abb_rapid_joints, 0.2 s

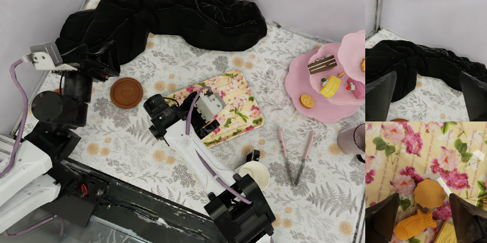R joints 56 135 105 -62 50 92, 332 7 33, 63 -44 -64, -57 -82 0, 69. L joints -14 56 24 38 -27 -21, 351 299 258, 96 26 10, 20 -90 39, 86. Camera 153 2 765, 19 8 -98, 36 -93 0
T_ROB_R: MoveAbsJ [55.9,134.7,105.0,-61.8,50.1,92.2], vmax, fine, tool0;
T_ROB_R: g_MoveTo 68.8;
T_ROB_L: MoveAbsJ [-13.6,56.3,24.1,37.8,-27.4,-21.1], vmax, fine, tool0;
T_ROB_L: g_MoveTo 86.2;

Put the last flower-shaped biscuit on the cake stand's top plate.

T_ROB_R: MoveAbsJ [55.3,135.4,104.2,-61.1,49.5,92.1], vmax, fine, tool0;
T_ROB_R: g_MoveTo 69.3;
